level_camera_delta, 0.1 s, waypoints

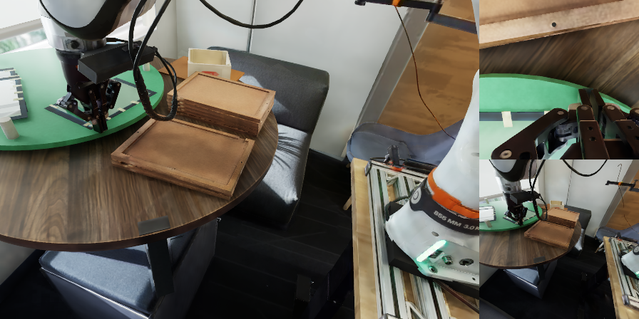R -257 351 485, 0 100 0, -44 0 -90, 8. Camera 391, 8 65 76, 99 -12 0

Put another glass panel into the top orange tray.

R499497499500501500492
